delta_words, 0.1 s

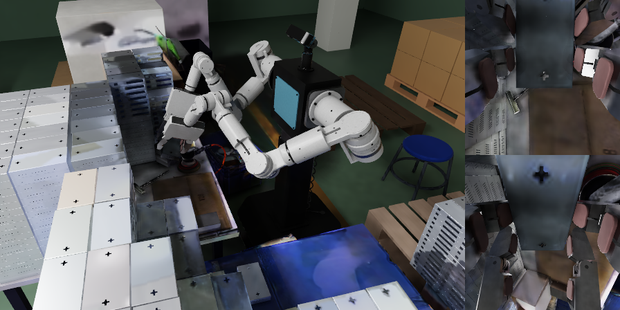R -312 947 1488, -36 91 -18, 90 39 17, 87. L -303 946 1446, -41 77 49, 91 37 19, 102. Camera 1228, 0 56 83, 100 0 0

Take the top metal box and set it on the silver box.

R right 0 tipaway 0 close 12 L right 1 down 2 near 1 tipaway 3 cw 1 tipleft 1 close 1
